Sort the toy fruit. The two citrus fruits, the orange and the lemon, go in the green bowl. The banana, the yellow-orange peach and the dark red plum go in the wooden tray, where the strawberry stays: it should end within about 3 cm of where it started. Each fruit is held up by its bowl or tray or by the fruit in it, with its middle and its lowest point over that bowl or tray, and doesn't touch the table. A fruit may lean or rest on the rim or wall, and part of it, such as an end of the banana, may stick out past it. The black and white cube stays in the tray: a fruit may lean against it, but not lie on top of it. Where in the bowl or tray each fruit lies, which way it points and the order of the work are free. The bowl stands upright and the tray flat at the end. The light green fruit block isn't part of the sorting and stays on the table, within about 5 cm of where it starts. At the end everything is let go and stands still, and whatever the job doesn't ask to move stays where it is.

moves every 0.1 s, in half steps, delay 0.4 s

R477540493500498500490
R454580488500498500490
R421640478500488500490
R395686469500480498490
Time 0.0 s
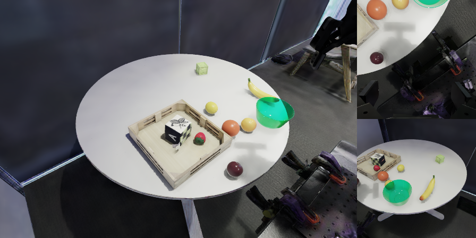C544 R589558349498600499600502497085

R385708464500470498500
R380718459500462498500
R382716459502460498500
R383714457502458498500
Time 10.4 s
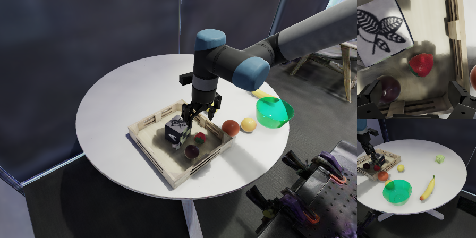C544 R521623374500600500587500548078

R564568655500486500500
R546568607500494500500
R526548559
R511530525
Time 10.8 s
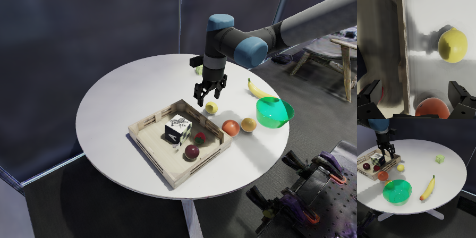C544 R532624402500600500580500559078

R505516509
R502506504
R502504502
R502504502
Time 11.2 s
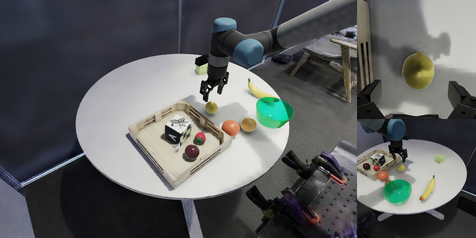C544 R538631416500600499578500563078

R502504502
R502504502
R502504502
R502504502
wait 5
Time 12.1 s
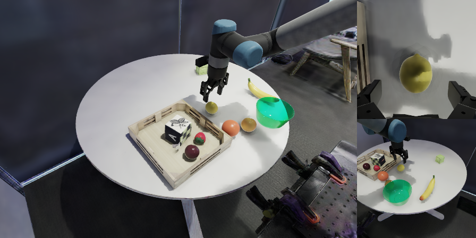C544 R538632417500600500578500563078

hold
R502546500
R504592499
R504602499
R502596500
R502570500
R500548500
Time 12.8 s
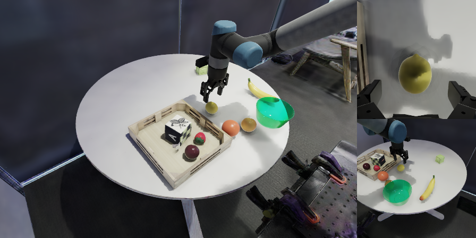C544 R538634417500600500578500563078

R500526500
R500510500
hold
hold
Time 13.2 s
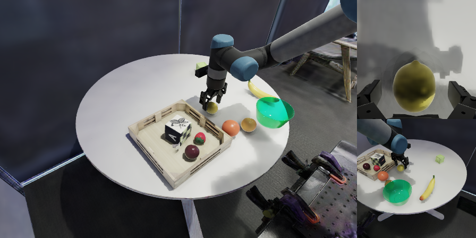C544 R539645417500600500578500562078

hold
hold
R500498500500500500460
R500498500500500500460
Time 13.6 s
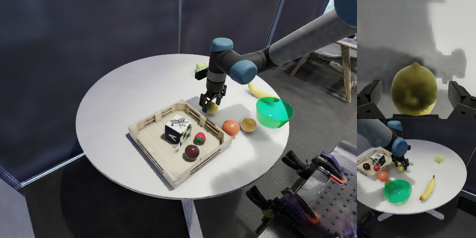C544 R539647417500600500578500562078

R500498500500500500460
hold
R500498500500500500460
R500498500502500500460
R502470500502500500460
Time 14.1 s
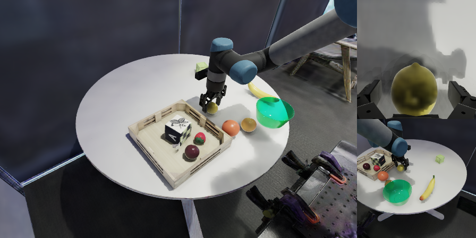C544 R539647417500600500578500562073

R506444499500500500460
R533390492502490502460
R560346484503482506490
R615334471506452511490
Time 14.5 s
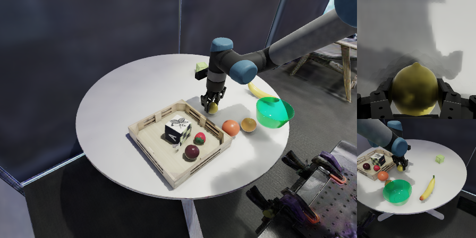C544 R539647417500600500578500562048

R662336459510426519490
R701378448511410523490
R726420439513400525490
R736456435515398526490
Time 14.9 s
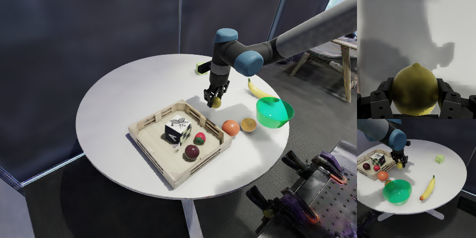C544 R542636417500600500576500565048

R738480435515400526490
R720492439513418521490
R702498444510438517490
R644524459507462509490
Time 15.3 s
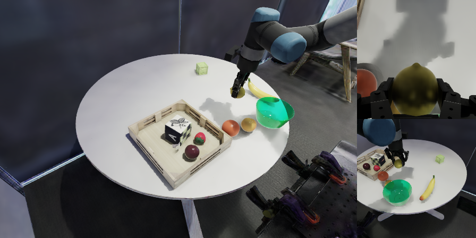C544 R565620411491600502550503587048

R591548474505480505490
R539544489502492502490
R504530499
R490516503
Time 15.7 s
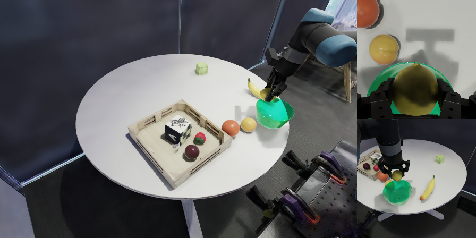C544 R592619404481598502516501599048

R488508504
R490504503
R494502503
R496500502
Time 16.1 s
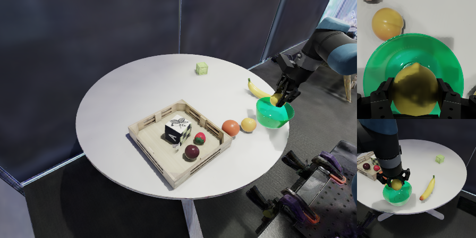C544 R600623402480598502510500599048

R496500502
R496500502
R496500502
hold
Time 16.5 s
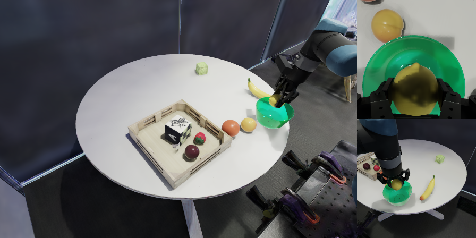C544 R599624402480598502510500599048

hold
hold
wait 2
R490548499
R478598499
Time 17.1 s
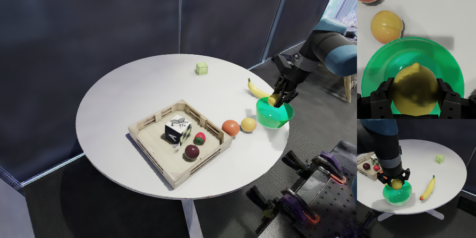C544 R598624402480598502510500599048

R474616499
R473618497
R479594497
R485570496
R491548495
R495532495
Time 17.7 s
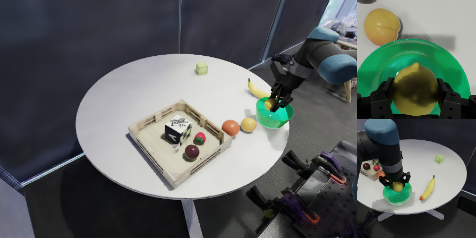C544 R597632403480598503510500599048

R497518494
R499508494
R499504494
R499502494
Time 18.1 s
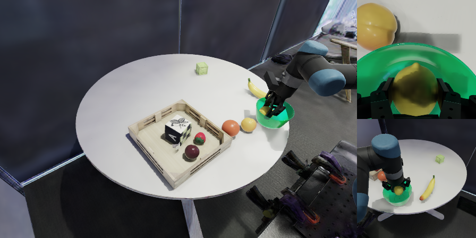C544 R595641403480598503510499599048

R499502496
R499502496
R499502496
R501502496
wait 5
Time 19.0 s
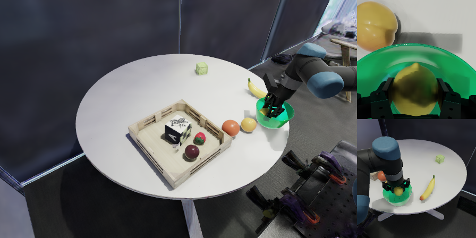C544 R594643402480598502510500599048

R500498502500502500514
R500498502500502500514
R504456499500500500514
R506414497500498500514
R488378485501482492514
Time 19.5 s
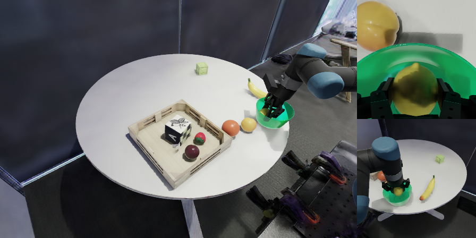C544 R594643402480598502510500599048

R467354478504464483500
R417376454505442473500
R375404435506426465500
R362466429506428465500
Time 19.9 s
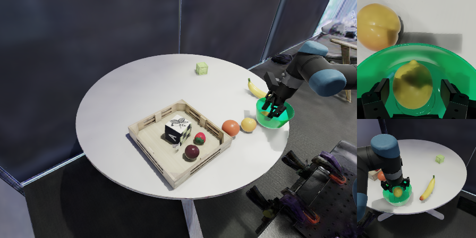C544 R594639402480598502510501599061

R362520431504434469500
R405558454503452477500
R449582476502470486500
R481562492503484494500
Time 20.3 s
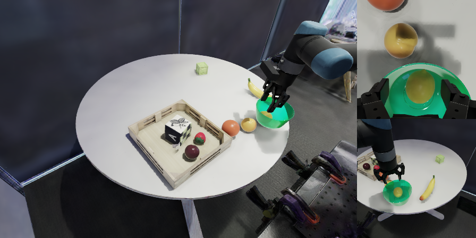C544 R587625397489599499490500600062

R498538502502496498500
R502518504
R502506502
hold
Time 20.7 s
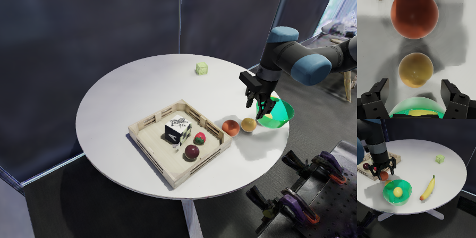C544 R574630391500600499469501595062

hold
hold
R500548502500500500521
R502594502500500500521
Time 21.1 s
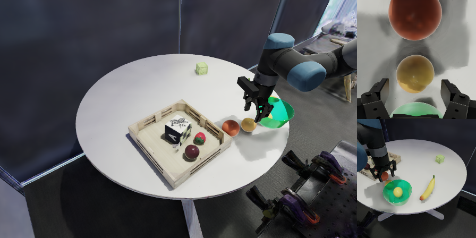C544 R574633391500600500468500595062

R502604502500500500521
R502598500500500500521
R502572500500500500511
R500550498
R500526500
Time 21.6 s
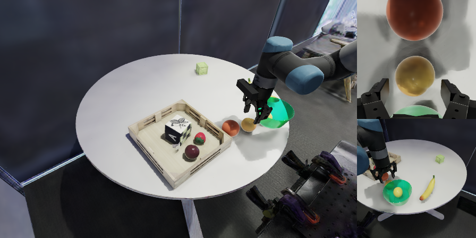C544 R574637391500600500468500595066

R500510500
hold
hold
hold
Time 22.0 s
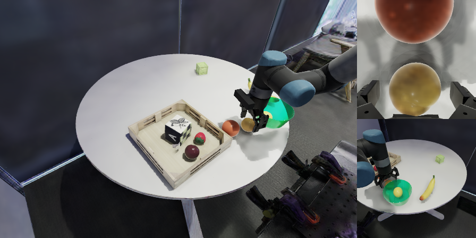C544 R575647391500600500468500595082

hold
R500500500500500500460
R500500500500500500460
R500500500500500500460
hold
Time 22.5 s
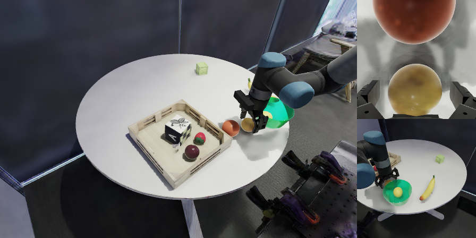C544 R575648391500600500468500595082

R500498500500500500460
R500498500500500500460
R498476500500500500460
R494452501500500500460
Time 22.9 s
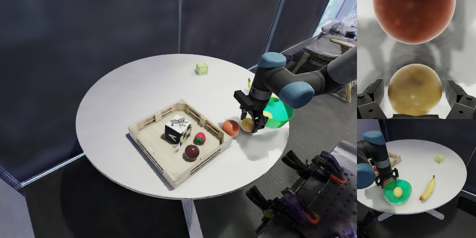C544 R575648391500600500468500595066

R470406504500496500460
R446366507
R395346516502484500490
R349338519502476502490
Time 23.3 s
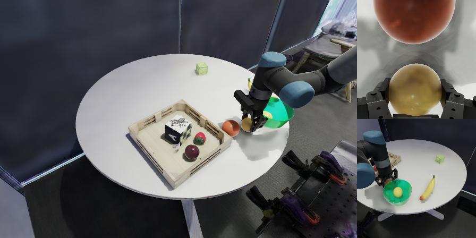C544 R575647391500600500468500595054

R310370525502468502490
R282402528502462502490
R270440528500460500490
R264472528500460500490
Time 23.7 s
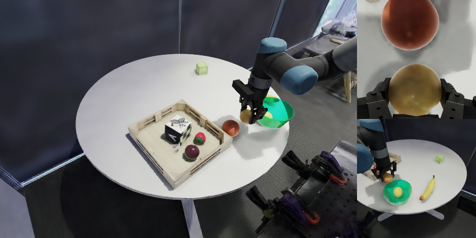C544 R569634392500600499466501594054

R263498526500462500490
R263516526500462500490
R285540524500470500490
R305560521500476500490
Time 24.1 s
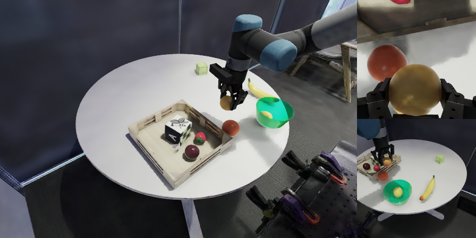C544 R545621395500600500453500588054

R366574511500486500490
R422582504500492500490
R467560498
R494534497
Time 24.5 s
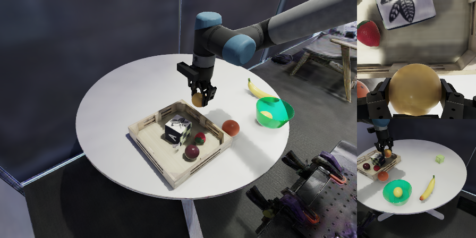C544 R518622399500600500440500580054

R502516498
R504506498
R502504498
hold
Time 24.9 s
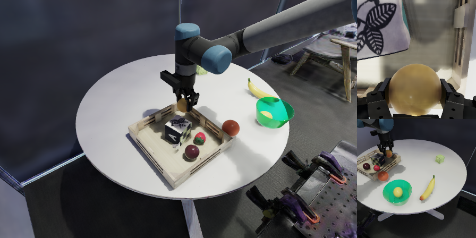C544 R507630400500600500437500578054

hold
hold
hold
hold
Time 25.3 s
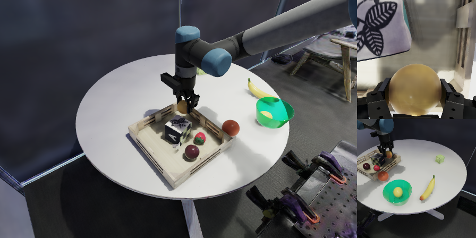C544 R507632400500600500437500577054

R498534500
R498568500
R498578500
R500578500
R500566498
R500554498
R500540498
R500530498
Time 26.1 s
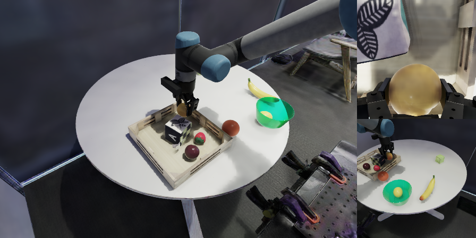C544 R507637400500600500437500577054

R502520498
R502510498
R502508498
R502506498
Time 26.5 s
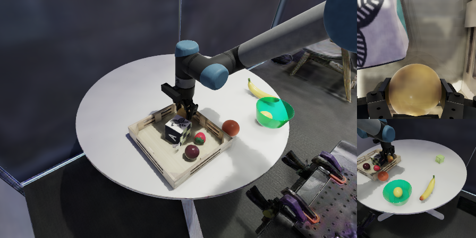C544 R507643400500600500437500577054

R502506498
R502506498
R502506498
R502506498
R500504498
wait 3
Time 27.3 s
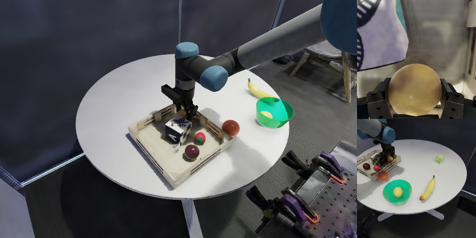C544 R507645400500600500437500577054

hold
hold
hold
R498498500500502500531
